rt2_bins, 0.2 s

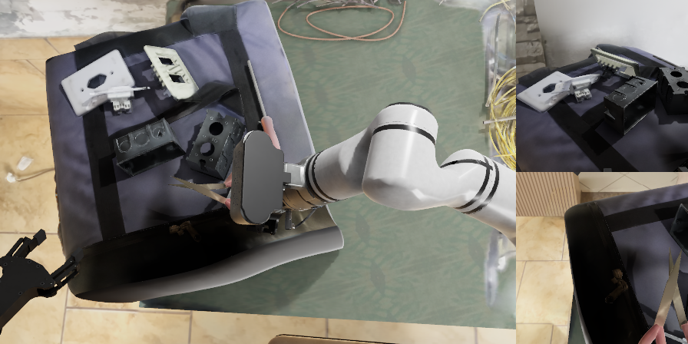R 304 143 448, -1 57 -82, 100 2 0, 31. L 238 418 473, 75 -31 -58, -38 -92 0, 62. Camera 156 0 1202, 25 17 -95, 4 -99 -16

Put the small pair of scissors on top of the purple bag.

0 127 143 128 128 128 129 255 128 128 128 128 128 128 0
